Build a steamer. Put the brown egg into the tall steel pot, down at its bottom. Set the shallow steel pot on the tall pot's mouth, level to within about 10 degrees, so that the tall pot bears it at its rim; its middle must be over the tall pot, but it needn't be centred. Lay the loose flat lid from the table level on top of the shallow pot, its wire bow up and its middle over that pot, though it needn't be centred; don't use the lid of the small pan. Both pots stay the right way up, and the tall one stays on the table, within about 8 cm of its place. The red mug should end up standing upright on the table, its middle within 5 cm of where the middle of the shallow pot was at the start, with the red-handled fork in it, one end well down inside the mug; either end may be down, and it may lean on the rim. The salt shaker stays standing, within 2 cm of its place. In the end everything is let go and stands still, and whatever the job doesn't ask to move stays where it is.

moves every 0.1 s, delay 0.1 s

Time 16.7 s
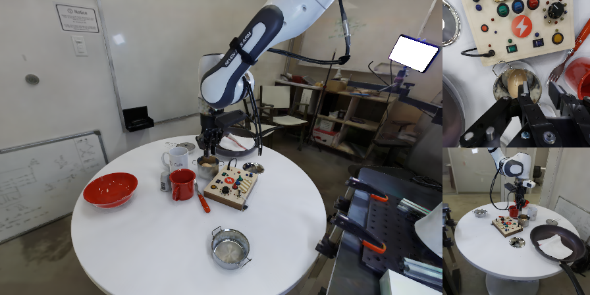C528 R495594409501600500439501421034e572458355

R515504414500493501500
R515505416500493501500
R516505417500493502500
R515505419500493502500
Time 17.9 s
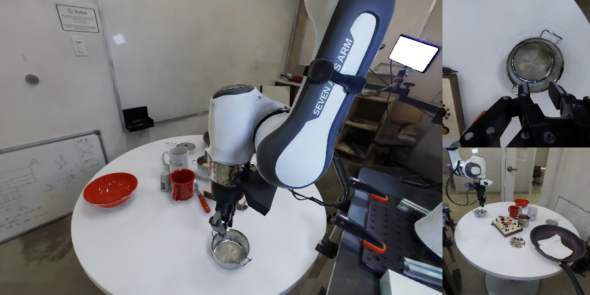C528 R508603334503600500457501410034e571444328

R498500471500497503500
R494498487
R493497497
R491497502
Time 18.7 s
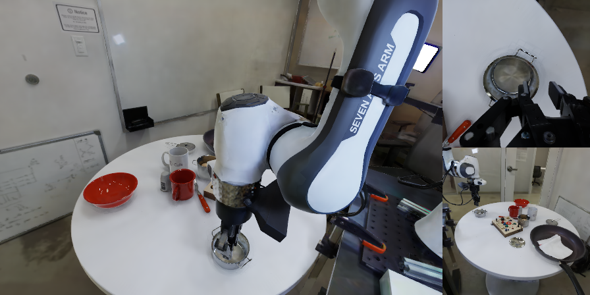C528 R510604322501600500460501408034e571444322

R493499502
R495500501
R496500501
R497501501
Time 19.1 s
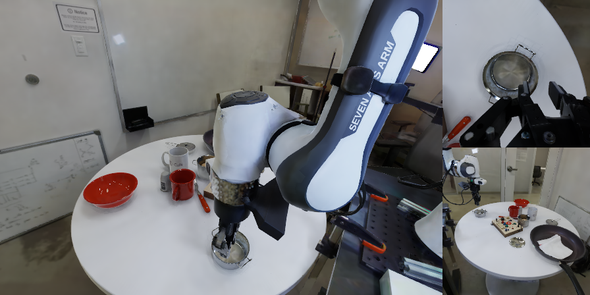C528 R509603322500600500460500408034e571443322

R498502500
R500502499
R500502499
R501502498
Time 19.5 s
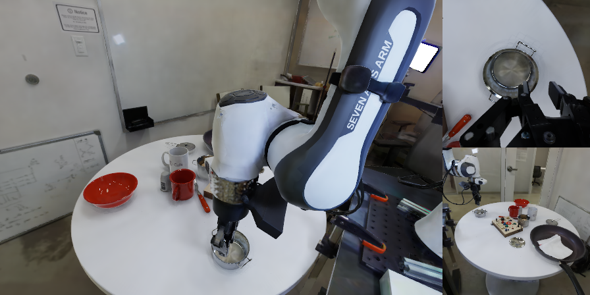C528 R508603322499600500460500408034e571443322

R501502498
R501502498
R501502498
R501502499
R500502499
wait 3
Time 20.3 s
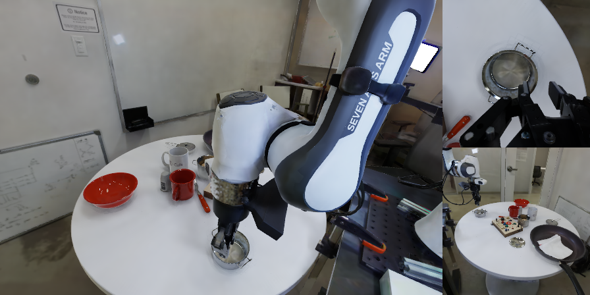C528 R508603322500600500460500408034e570444322

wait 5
R498512499
R494523498
R494533498
R494539499
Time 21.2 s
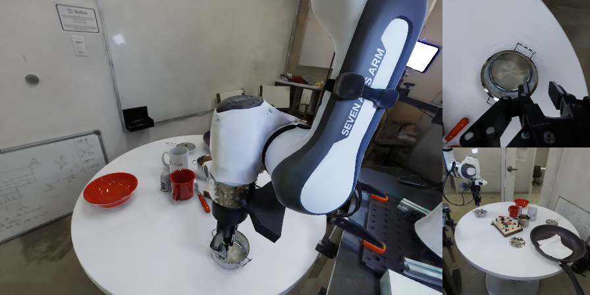C528 R508606322501600500460500408034e569446323

R494536499
R494531500
R496520501
R498510502
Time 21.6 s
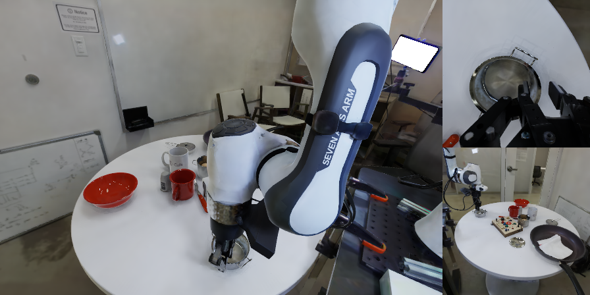C528 R508616321502600499460500408034e563453323

R498503503
R498500503
R498499503
R498499503
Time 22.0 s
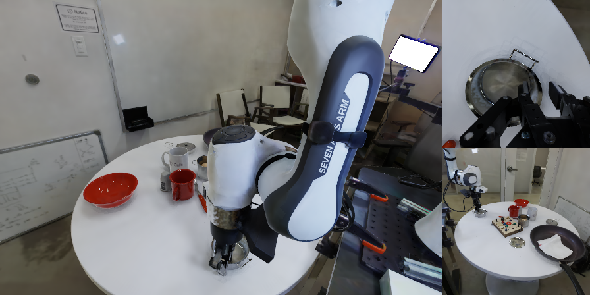C528 R508618321502600498460499408034e561455323

R498499504
R498499504
R499499503501500501466
R501500501501500501466
R502500500500500500469
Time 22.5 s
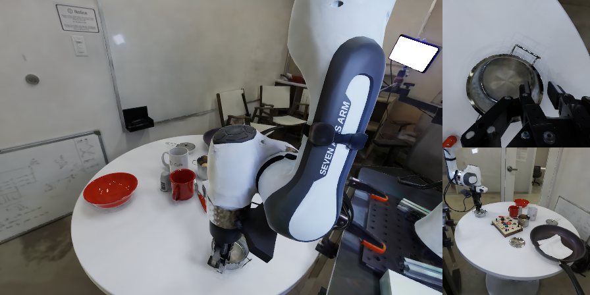C528 R507617322501600500460500408026e561455322

R503500500500500500479
R503500500500500500489
R502500500500500500495
R502500500500500500495
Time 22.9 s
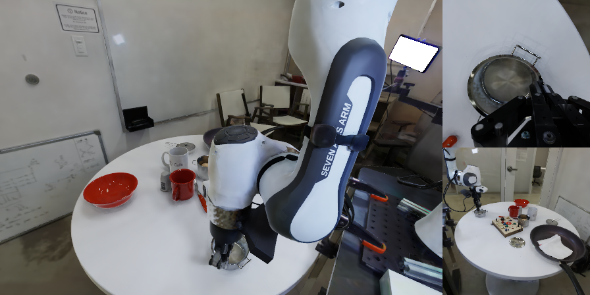C528 R507617322500600500460500408004e561455322

R502499500500500500495
R502499500
R502499500
R502499500
R502499500
R502499500
R502499500
R502499500
R502499500
R502499500
R502499500
R502499500
R502499500
R504489501
R505478501
R503461513
R500447524
R495443546
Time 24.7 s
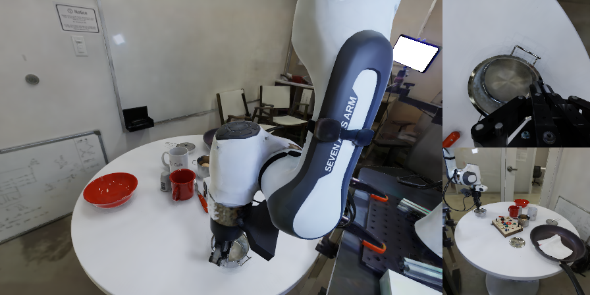C528 R507614323499600501459500409004e563452323

R492443563
R490453575499498497496
R487463579498497497496
R483473579498497498496
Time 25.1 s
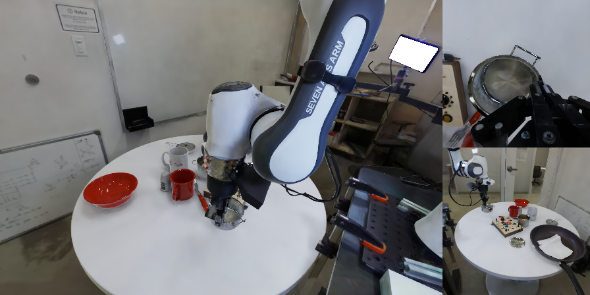C528 R504601342499600502458501409004e571445330

R480480577497497498496
R479484575497497498496
R476488574496497498496
R474492574496497499496
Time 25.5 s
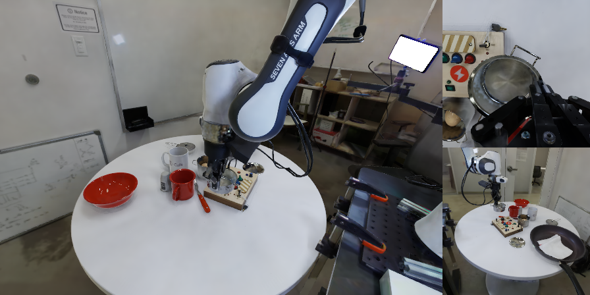C528 R500594368500600504458503409004e575445340

R473494574495497499496
R472497574495498499496
R471498573495498499496
R472502564495498500496
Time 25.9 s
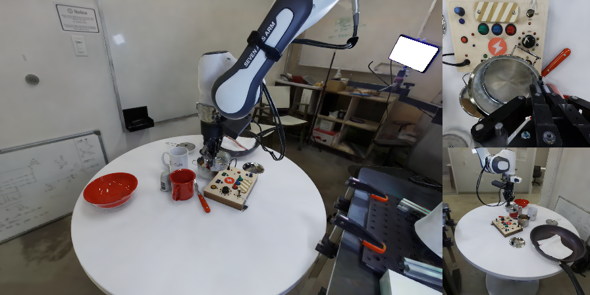C528 R496591393501600504458504409004e575450349

R473506556495498500496
R478511538494498500496
R481513524494497500496
R485510510494497501496
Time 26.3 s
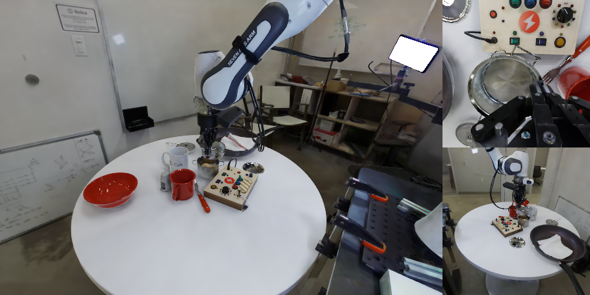C528 R492592410501600505458505409004e573457356

R487505502495498501496
R490501498495498501496
R491497496495498501496
R493496496495498501496
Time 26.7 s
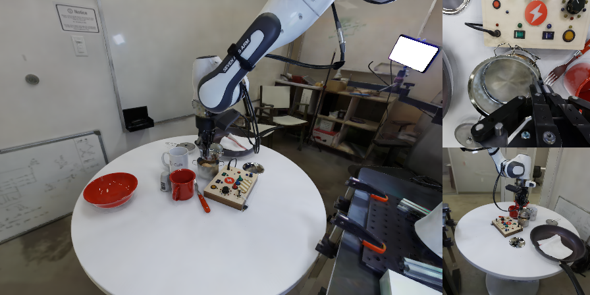C528 R490595414501600504459504409004e571462358

R494496496495498501496
R495497497495498500496
R497499499497499500496
hold
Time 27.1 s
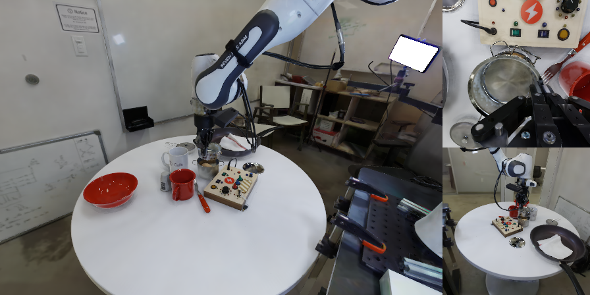C528 R489594413501600501460501408004e571462359

hold
R500502499
hold
hold
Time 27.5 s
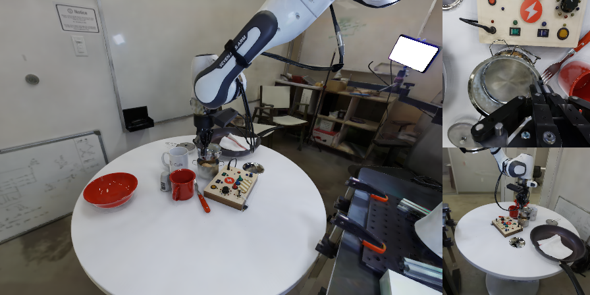C528 R488594413501600500460500408004e571463360

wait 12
R498506502
R495512504
R494517505
R494520505
R498518503
R501513501
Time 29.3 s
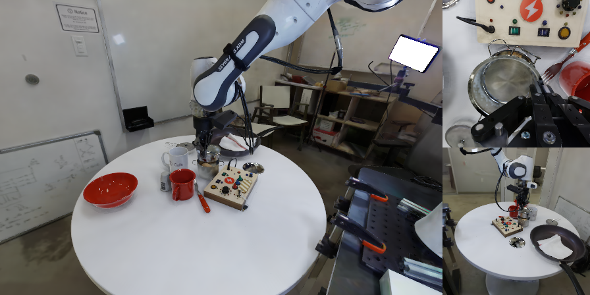C528 R488597413501600499460500408004e571465360

R500508501
R499505502
R499505502
R499505502
R499509503
R499514502
R499514502
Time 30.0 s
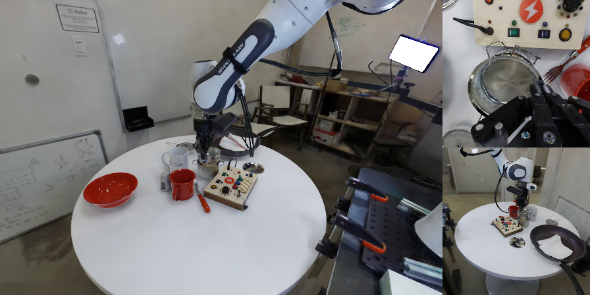C528 R488599412501600499460499408004e570466361

R499512503
R499508503
R498506504
R499506503
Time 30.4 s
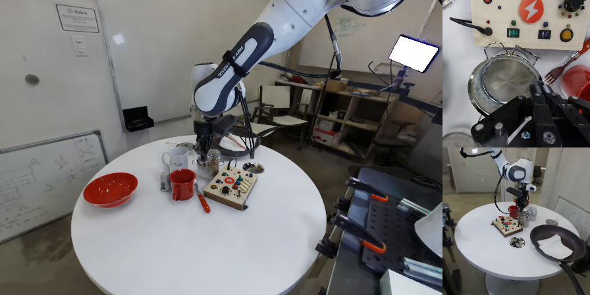C528 R488601412501600499460499408004e570467361

R499506503
R499506503
R500505502
R500505502
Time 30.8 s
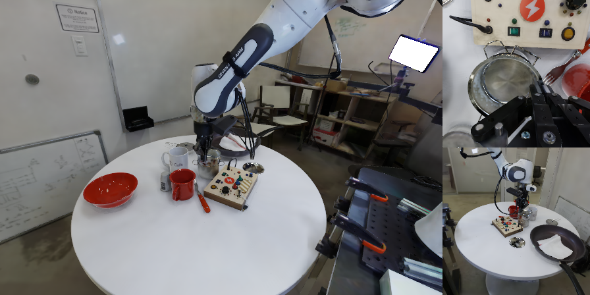C528 R488601412501600499460500408004e570467361

R500504501
R500504501
R500504501
R500501501
R500498501
R500498501500500500524
R500498501500500500524
